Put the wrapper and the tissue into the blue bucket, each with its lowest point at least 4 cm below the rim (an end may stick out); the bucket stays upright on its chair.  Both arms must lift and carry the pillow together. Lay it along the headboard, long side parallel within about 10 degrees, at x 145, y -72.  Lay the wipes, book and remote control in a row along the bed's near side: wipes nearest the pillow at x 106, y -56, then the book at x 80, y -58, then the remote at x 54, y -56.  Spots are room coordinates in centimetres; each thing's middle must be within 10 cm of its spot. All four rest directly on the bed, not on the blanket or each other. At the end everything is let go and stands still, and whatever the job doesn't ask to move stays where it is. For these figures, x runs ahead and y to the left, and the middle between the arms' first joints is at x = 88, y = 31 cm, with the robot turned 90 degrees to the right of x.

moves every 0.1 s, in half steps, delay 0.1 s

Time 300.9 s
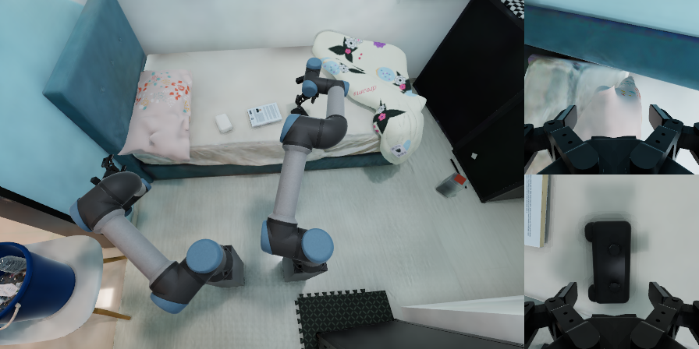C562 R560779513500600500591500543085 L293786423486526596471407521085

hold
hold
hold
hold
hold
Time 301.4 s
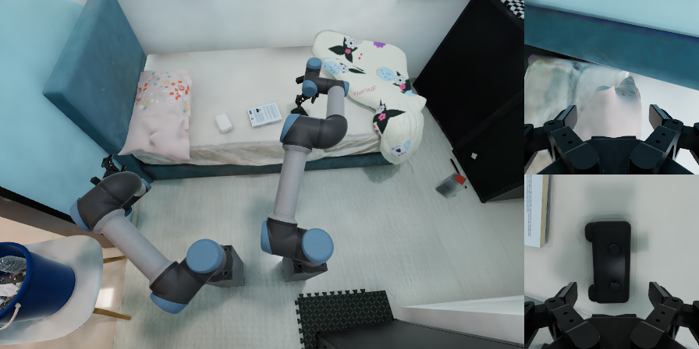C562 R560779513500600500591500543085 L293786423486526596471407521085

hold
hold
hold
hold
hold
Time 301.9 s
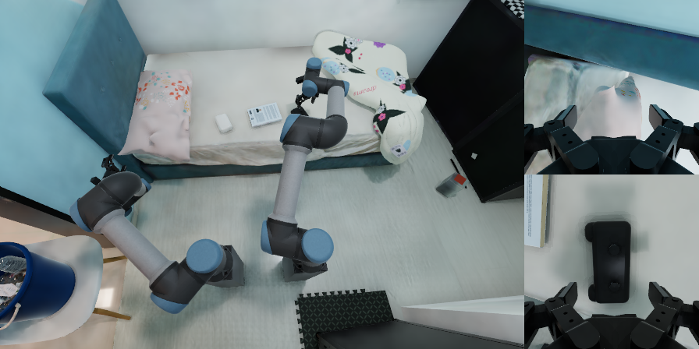C562 R560779513500600500591500543085 L293786423486526596471407521085

hold
hold
hold
hold
hold
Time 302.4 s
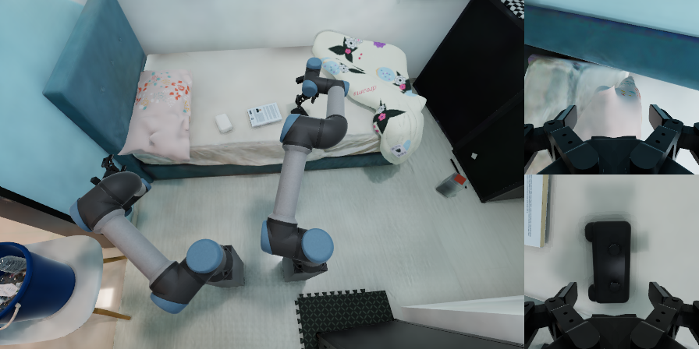C562 R560779513500600500591500543085 L293786423486526596471407521085

done
